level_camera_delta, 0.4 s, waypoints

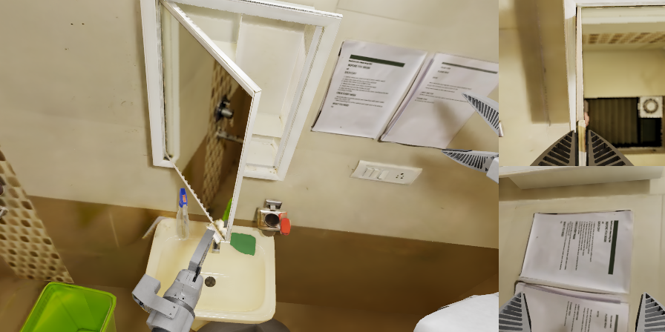R 508 425 542, -31 33 89, -14 -94 30, 119. L 24 770 427, 31 0 95, 1 -100 0, 10. Camera 1257, 12 75 65, 99 -16 0

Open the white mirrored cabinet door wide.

R500500500500500500499 L462501482500500499496
